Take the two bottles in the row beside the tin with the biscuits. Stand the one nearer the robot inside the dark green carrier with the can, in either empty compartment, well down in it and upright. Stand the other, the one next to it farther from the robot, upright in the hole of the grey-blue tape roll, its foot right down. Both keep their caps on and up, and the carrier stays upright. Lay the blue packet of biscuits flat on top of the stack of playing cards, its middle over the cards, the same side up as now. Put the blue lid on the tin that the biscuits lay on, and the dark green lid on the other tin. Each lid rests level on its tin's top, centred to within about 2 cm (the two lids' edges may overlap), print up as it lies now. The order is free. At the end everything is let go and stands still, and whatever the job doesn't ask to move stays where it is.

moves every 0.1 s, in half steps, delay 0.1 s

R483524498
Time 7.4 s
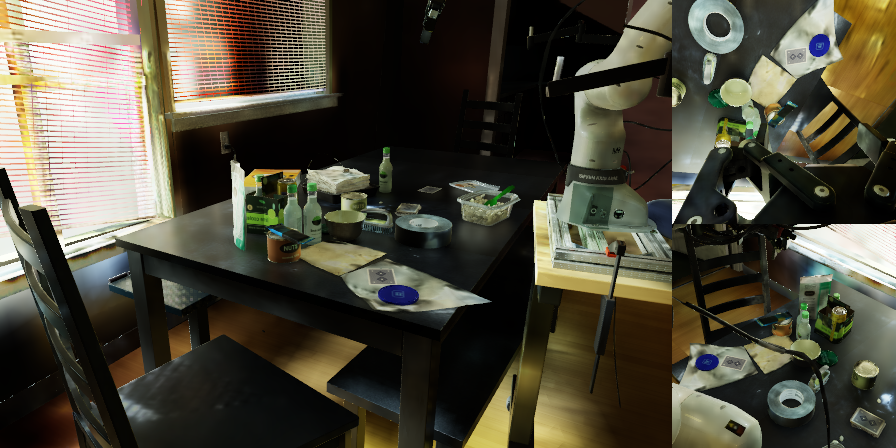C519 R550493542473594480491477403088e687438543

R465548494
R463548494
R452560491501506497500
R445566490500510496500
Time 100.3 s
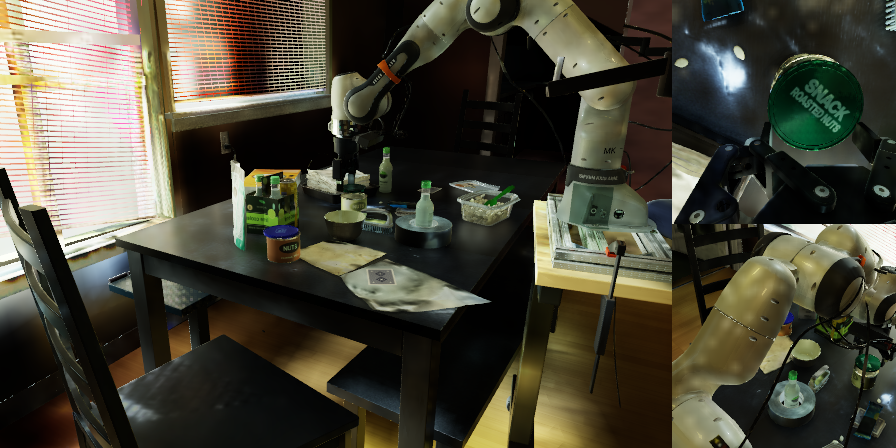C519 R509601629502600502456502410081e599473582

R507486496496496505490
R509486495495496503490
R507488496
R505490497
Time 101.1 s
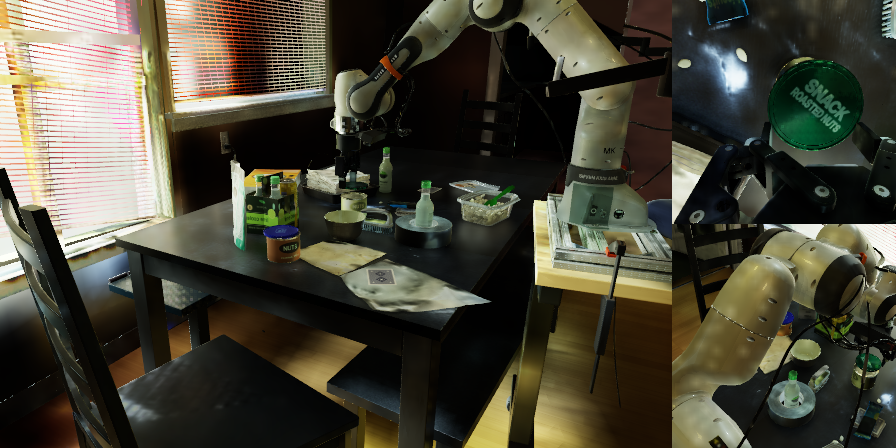C519 R511599629500600500458500409081e601471582

R498502501
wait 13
R496512502
R495522503
R493526504
R493528504
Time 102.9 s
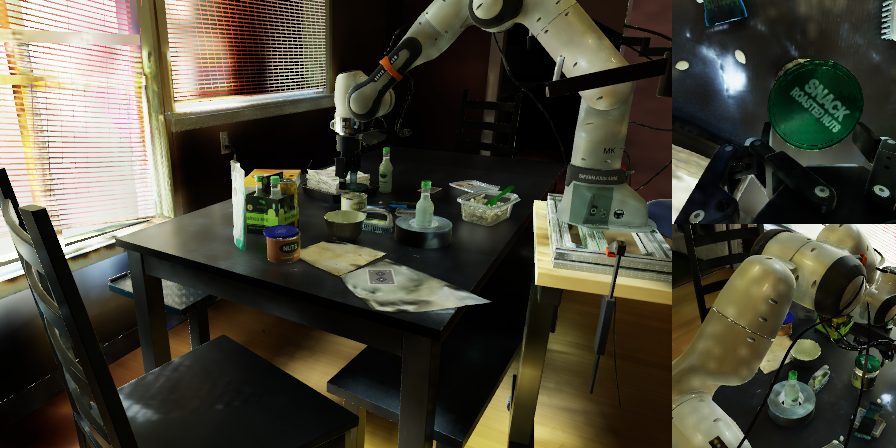C519 R511601628501600499458500409081e601471582

R493526504
R495524503
R495522503
R495520503
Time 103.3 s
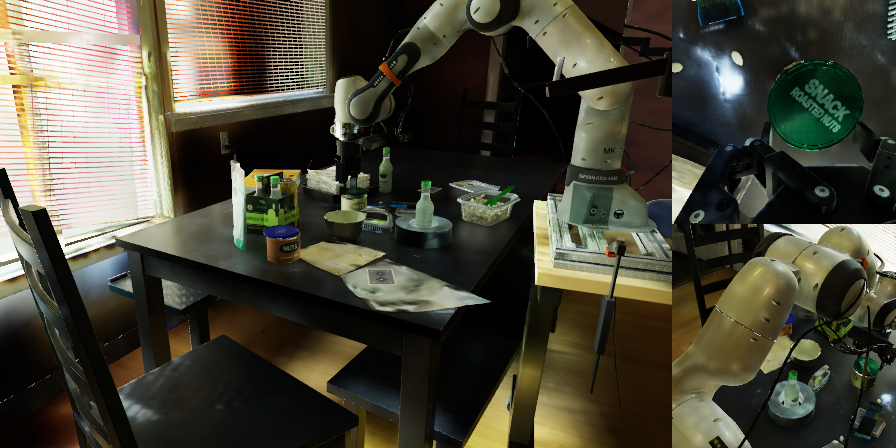C519 R511604628501600499458499409081e600473583

R495514503
R493508504
R493504504
R493502504
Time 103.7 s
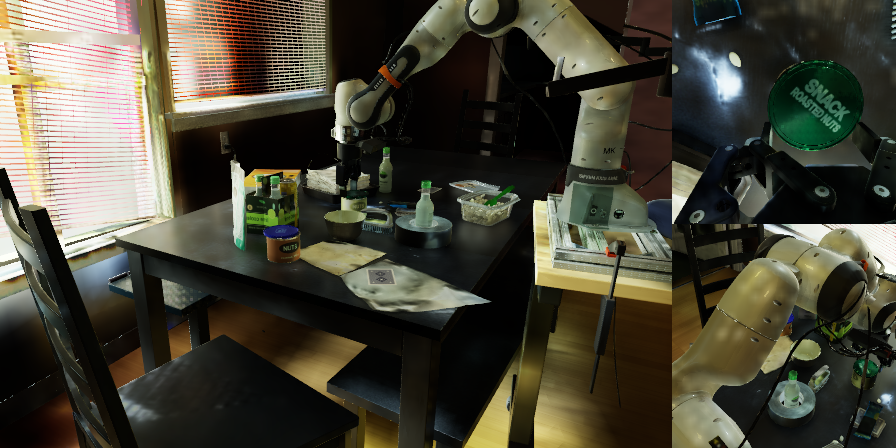C519 R511606628501600499458499409081e599474583

R493502504
R493502504
R495502503
R496502502
hold
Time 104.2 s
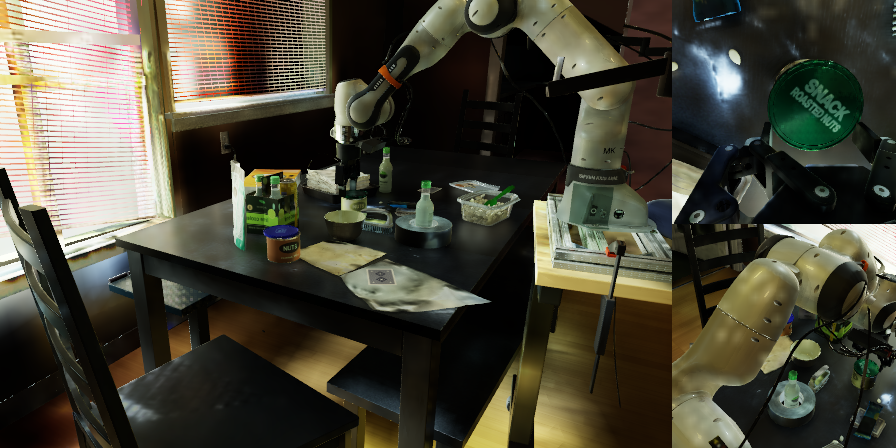C519 R511606628500600499458499409081e599475583

hold
hold
hold
R500500500502500499514
R500500500502500499507
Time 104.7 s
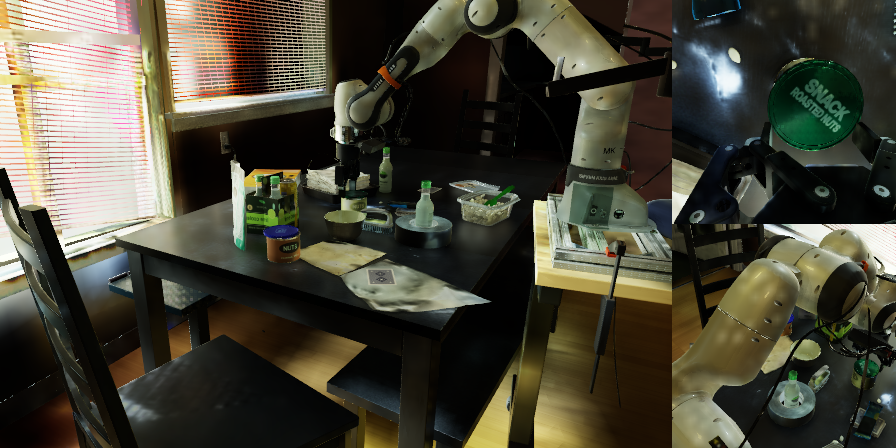C519 R510606628500600499458499409081e599475583

R500500500502500499507
hold
hold
R502500504
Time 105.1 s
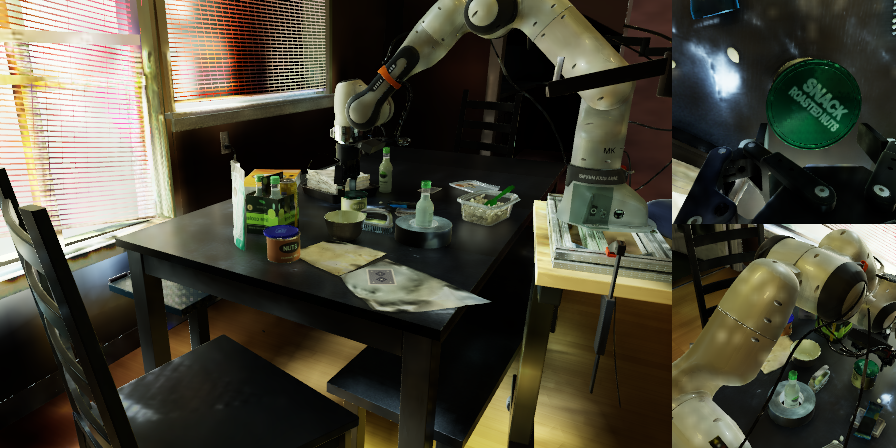C519 R510606628500600499458500409088e599475583

R502500504
R502500504
hold
hold
hold
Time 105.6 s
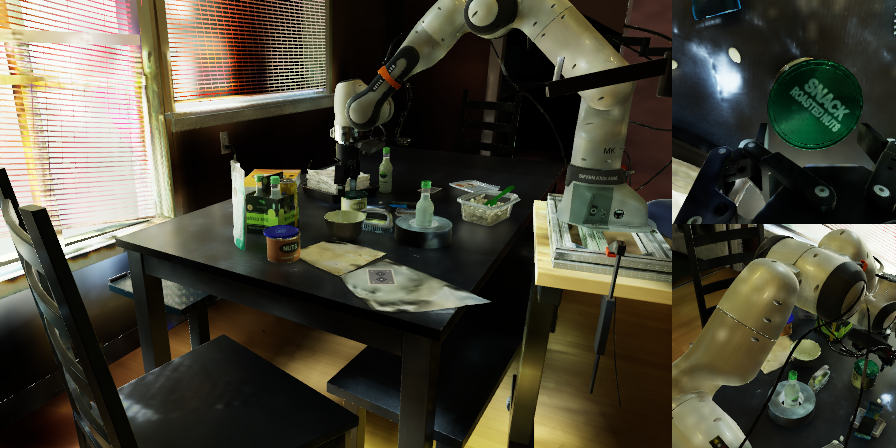C519 R510606628500600500458500409088e599475583

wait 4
R513470495
R523442488
R541398479
R560362468
R580338458
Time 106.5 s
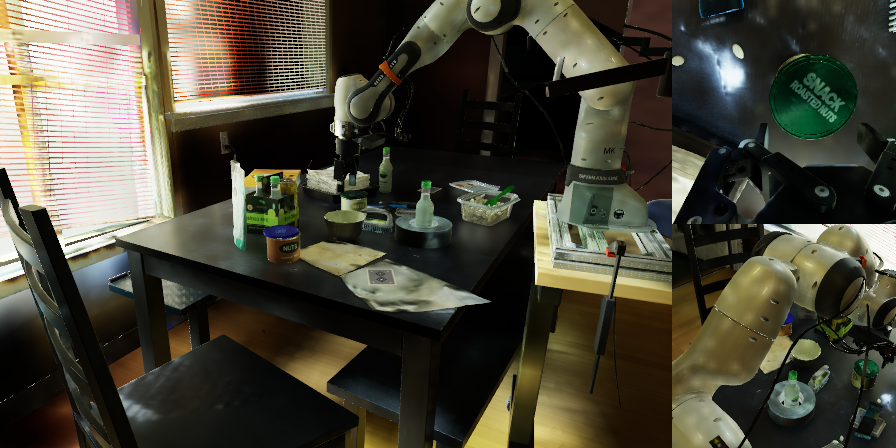C519 R510600629499600501458500409088e601471581

R575372458
R582374455
R585374451495500496500
R590362448495500496500
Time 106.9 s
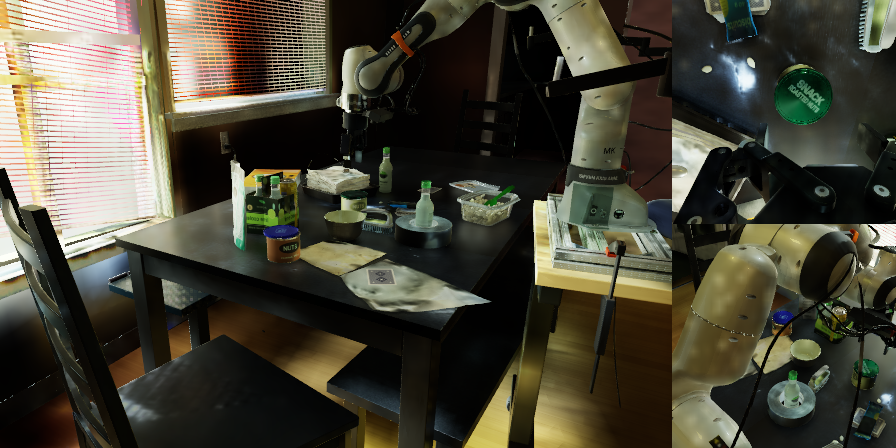C519 R516581626498600502458501409088e610458576

R576392456
R561430461
R547470469
R536494474495500496500
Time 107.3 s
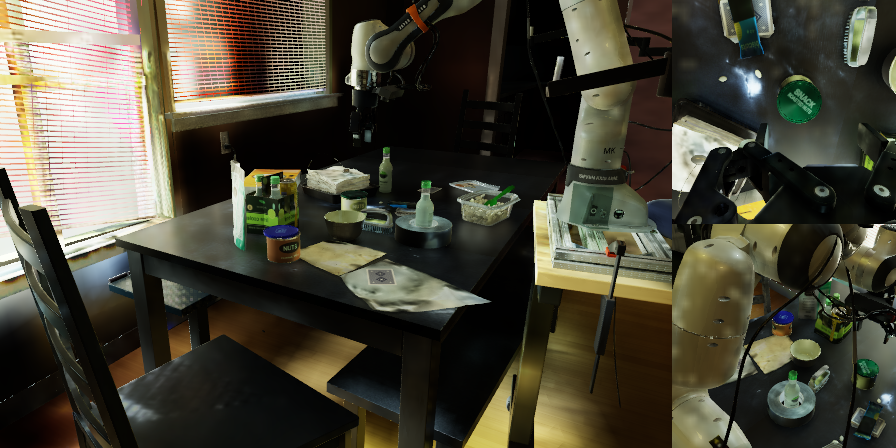C519 R522566623498600502457501410088e619449571

R528502476495500496500
R524500481
R518494484
R512490489
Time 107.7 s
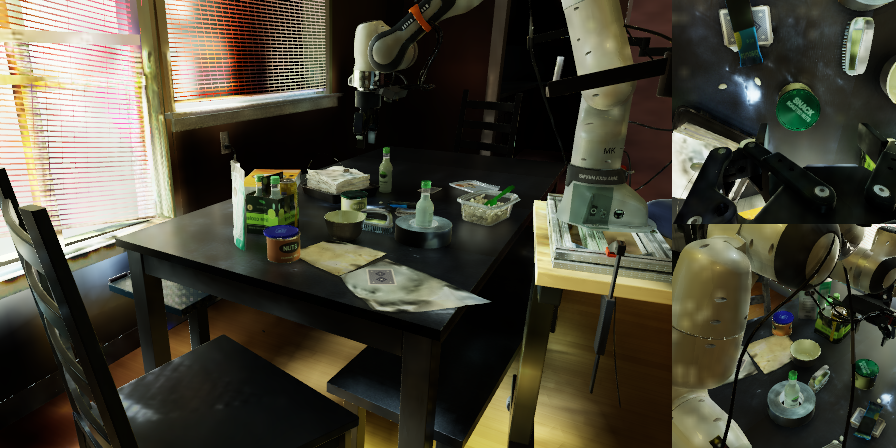C519 R525567621500600502458501409088e620448571

R507490492
R502494495
hold
hold
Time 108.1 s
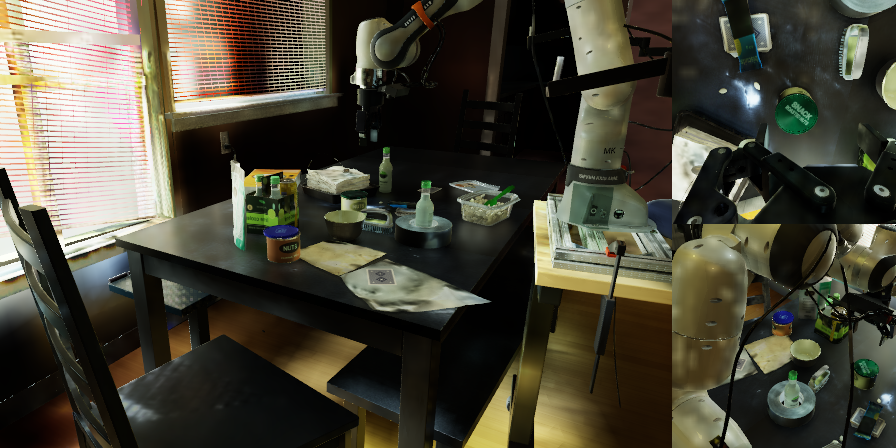C519 R526565620500600501457501410088e622447570

R498504501
R496504502
R496502502
R496502502
R496502502
R496502502
R496502502
R496502502
R496502502
R496502502
R496502502
R496502502
R496502502
R496502502
R495500503
R495500503
R496500502
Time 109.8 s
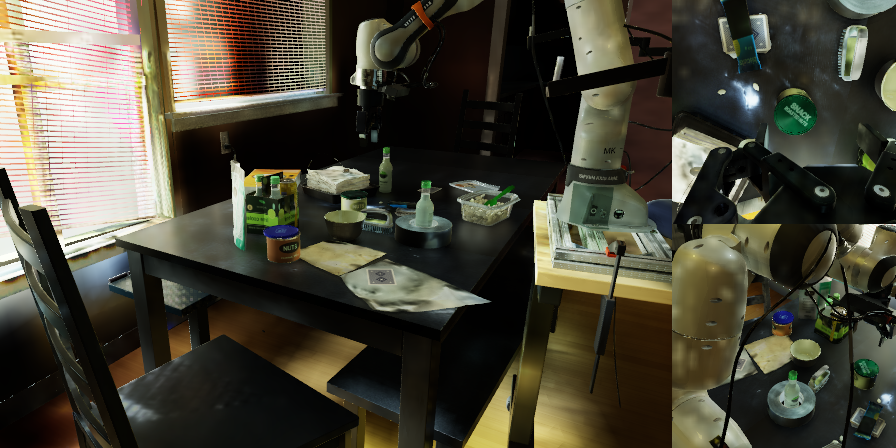C519 R526566620500600500457501409088e622447570

hold
hold
hold
hold
